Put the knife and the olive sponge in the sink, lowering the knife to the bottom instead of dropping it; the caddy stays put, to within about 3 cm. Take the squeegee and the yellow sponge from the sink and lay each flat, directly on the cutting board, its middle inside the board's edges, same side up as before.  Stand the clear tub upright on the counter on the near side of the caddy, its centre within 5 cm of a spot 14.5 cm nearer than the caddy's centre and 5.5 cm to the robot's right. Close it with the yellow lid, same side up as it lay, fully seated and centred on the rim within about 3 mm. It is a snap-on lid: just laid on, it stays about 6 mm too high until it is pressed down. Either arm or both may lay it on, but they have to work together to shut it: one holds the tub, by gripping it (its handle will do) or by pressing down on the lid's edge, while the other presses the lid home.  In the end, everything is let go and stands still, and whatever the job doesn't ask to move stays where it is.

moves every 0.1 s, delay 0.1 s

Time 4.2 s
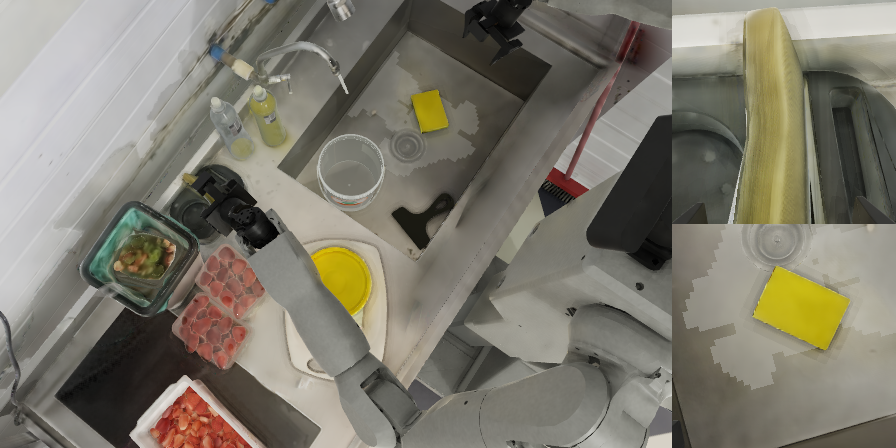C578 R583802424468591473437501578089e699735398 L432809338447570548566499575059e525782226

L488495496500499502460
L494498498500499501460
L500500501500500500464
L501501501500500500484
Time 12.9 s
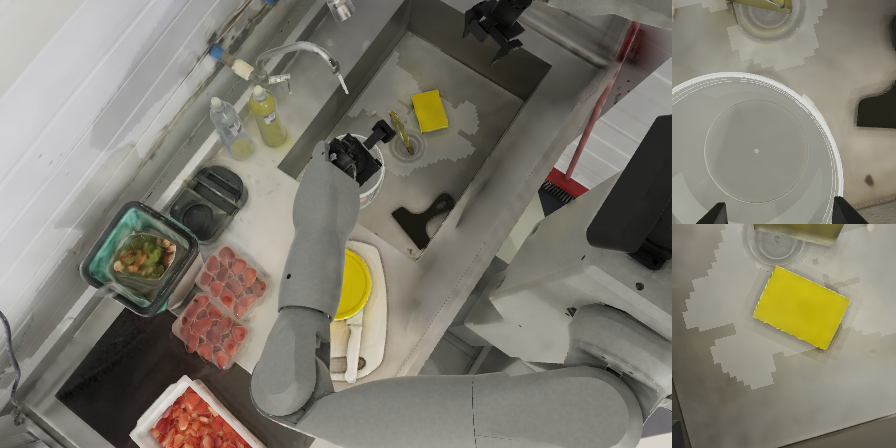C578 R583802424468591473437501578089e699735398 L515807358532591528565501424043e483734238

L502503495
hold
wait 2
L503510494
L507520487
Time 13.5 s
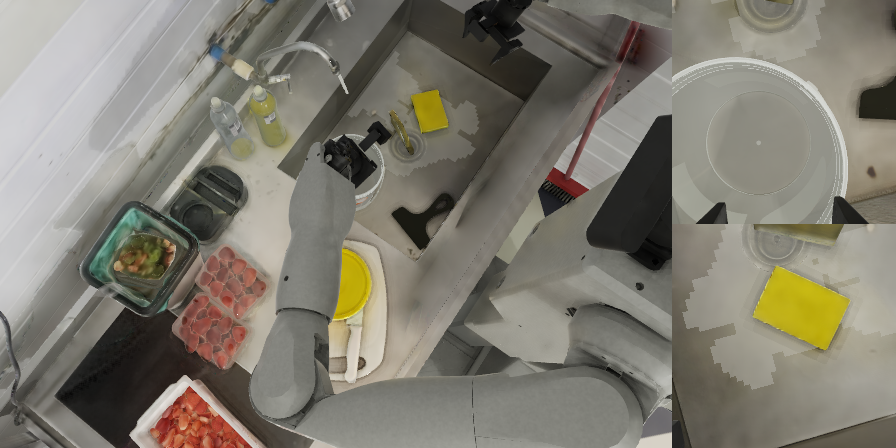C578 R583802424468591473437501578089e699735398 L515808357533591527564500423043e483735236

L511534478
L512543471e514530476
L510541477e516532480
L511538484e516530486
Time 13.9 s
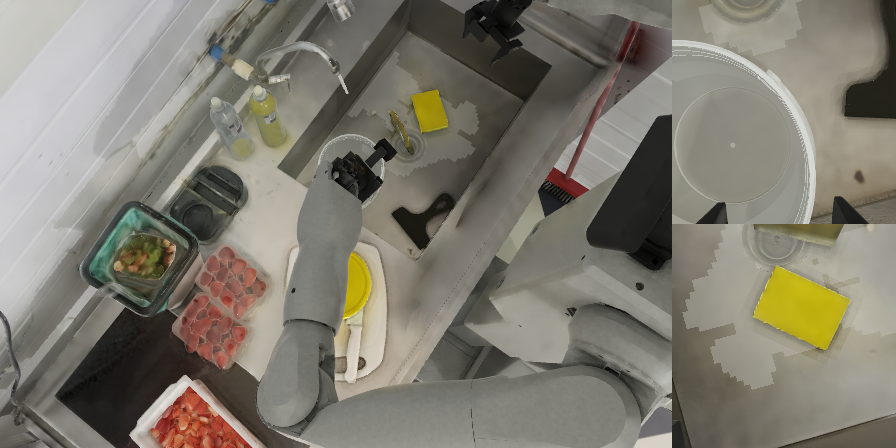C578 R583802424468591473437501578089e699735398 L519821349532591527564500423043e486741232

L511532492
L507525500
L501516506
L503510507e508513505
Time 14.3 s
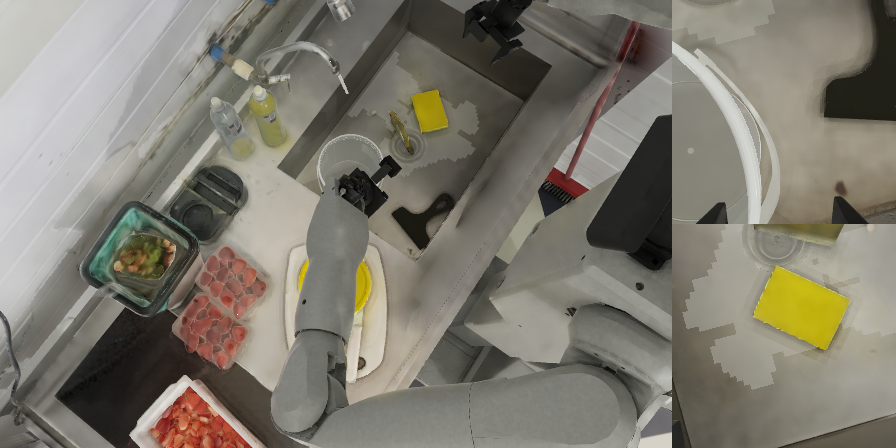C578 R583802424468591473437501578089e699735398 L522831347534590526564498423043e490749229

L503507504e508512502
L504508501
L503506499499501500460
L500502501500501501460
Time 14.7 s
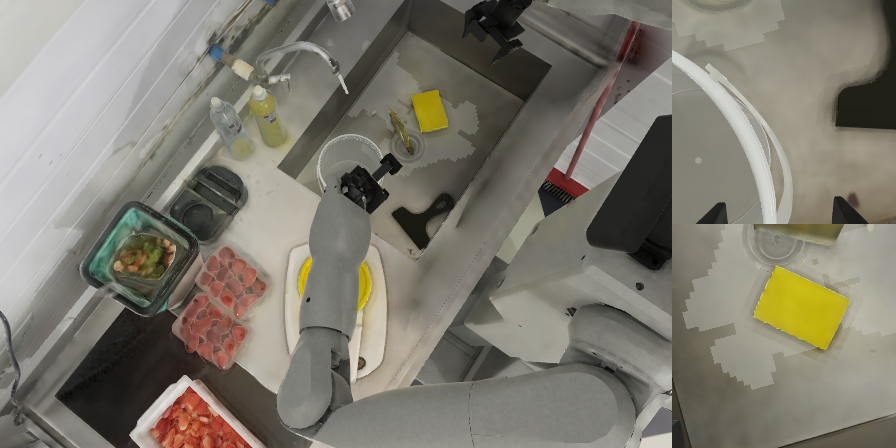C578 R583802424468591473437501578089e699735398 L523833348534590527564499423036e492751230

L499501501500501501472
L499500500500500501492
L499500500500500500495
L499501500500500500495
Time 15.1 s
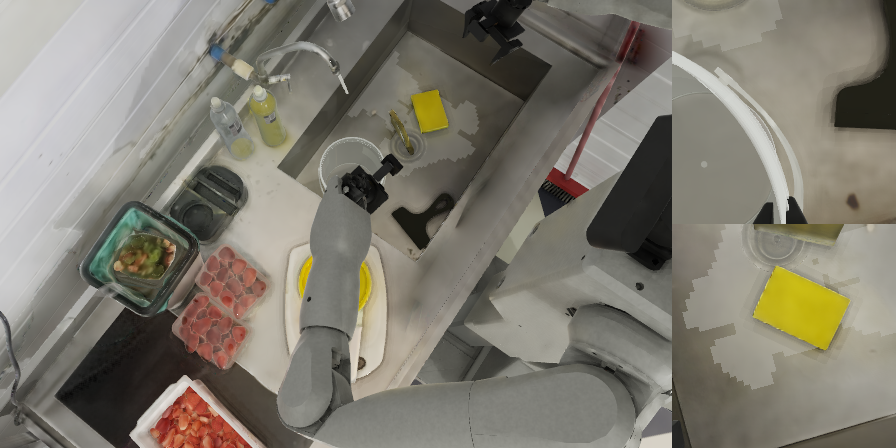C578 R583802424468591473437501578089e699735398 L523833348533590527563499423005e492751230

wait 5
L500486500
L500473500
L499451500
L496434503
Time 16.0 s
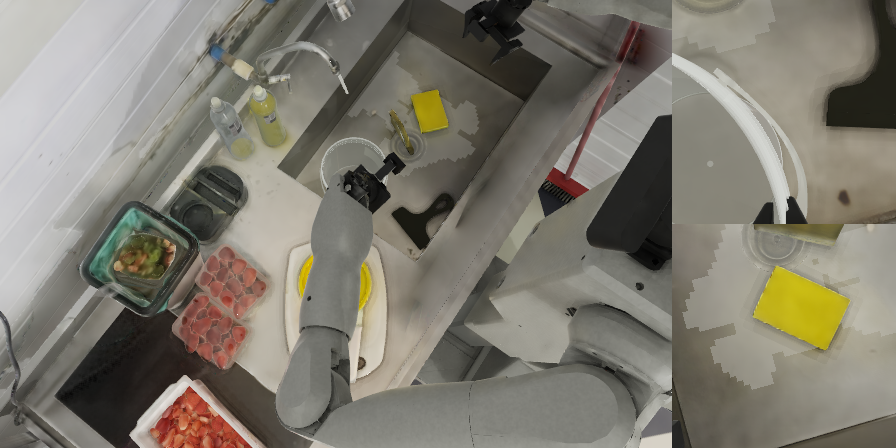C578 R583802424468591473437501578089e699735398 L525829347534591525563498422005e491749230

L493425504
L493424503e486475494
L497426501e488476496
L499428500
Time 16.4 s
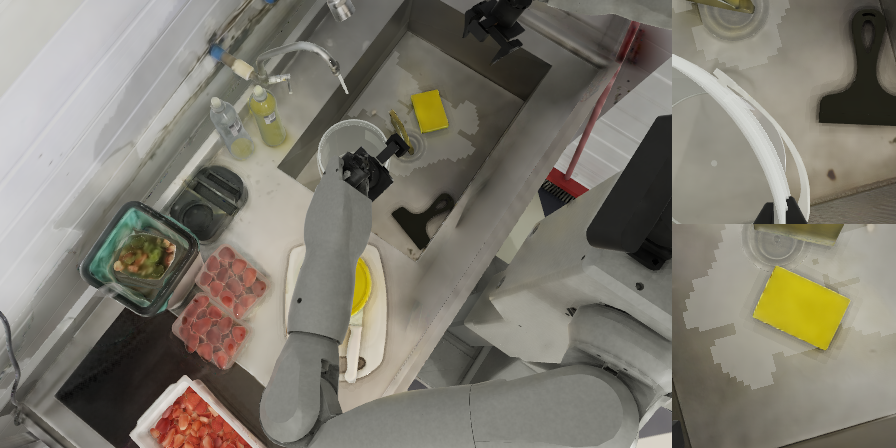C578 R583802424468591473437501578089e699735398 L523801349533591526563499423005e485740228

L494434495
L487434494501499501496
L466454482501495502496
L453474469501493501496
